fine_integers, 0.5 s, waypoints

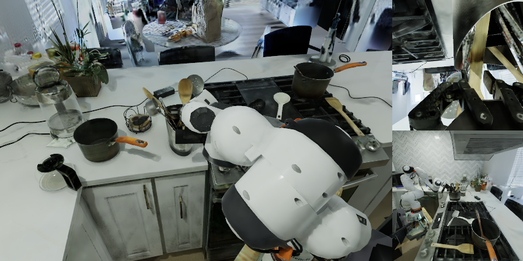R 553 -144 176, 67 -53 -52, 67 74 10, 34. Camera 0 452 769, 49 -58 -65, -77 -64 0
55346,-14364,17606,8226,19748,-3311,3380

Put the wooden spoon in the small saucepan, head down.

55390,-14439,17687,8307,19703,-3272,3355
